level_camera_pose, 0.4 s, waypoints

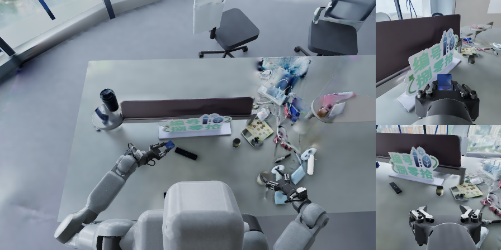R 449 1177 291, -32 59 74, 92 0 39, 89. L -94 1215 456, 69 46 57, 64 0 -77, 35. Camera 1394, 1 90 44, 100 -1 0
R612794323468559574592500539089 L476804364569546557564500423035

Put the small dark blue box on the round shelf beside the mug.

L441801380554546571580500439025
